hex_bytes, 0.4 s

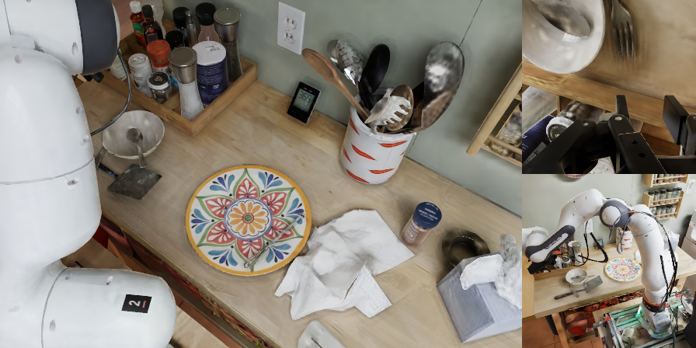R -385 693 758, 42 91 -3, -79 38 49, 34. Camera 821, 1 82 57, 100 -1 0

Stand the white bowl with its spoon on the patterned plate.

9187698F29248FB7E19D4
